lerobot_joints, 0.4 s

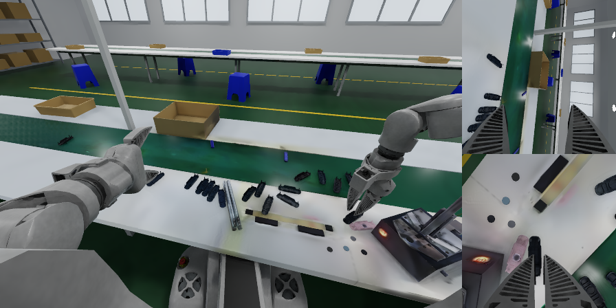R joints 39 -72 -153 -102 2 5 58, 177 -399 38, 0 1 -100, 88 48 0, 16. L joints 127 -10 -8 -168 -97 10 55, 186 251 277, 94 0 -33, 33 3 94, 119. Base. Camera -236 26 577, 81 1 -59, 1 -100 0
{"right_j1.pos": 39.0, "right_j2.pos": -71.5, "right_j3.pos": -152.7, "right_j4.pos": -101.8, "right_j5.pos": 2.1, "right_j6.pos": 4.7, "right_j7.pos": 58.1, "right_grip.pos": 13, "left_j1.pos": 126.6, "left_j2.pos": -10.4, "left_j3.pos": -8.1, "left_j4.pos": -167.8, "left_j5.pos": -96.5, "left_j6.pos": 10.3, "left_j7.pos": 55.0, "left_grip.pos": 99, "forward.pos": 0.0, "left.pos": 0.0, "turn_left.pos": 0.0}

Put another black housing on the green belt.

{"right_j1.pos": 37.2, "right_j2.pos": -70.0, "right_j3.pos": -152.9, "right_j4.pos": -100.8, "right_j5.pos": 2.3, "right_j6.pos": 4.6, "right_j7.pos": 55.8, "right_grip.pos": 14, "left_j1.pos": 126.6, "left_j2.pos": -10.4, "left_j3.pos": -8.1, "left_j4.pos": -167.8, "left_j5.pos": -96.5, "left_j6.pos": 10.3, "left_j7.pos": 55.0, "left_grip.pos": 99, "forward.pos": 0.0, "left.pos": 0.0, "turn_left.pos": 0.0}
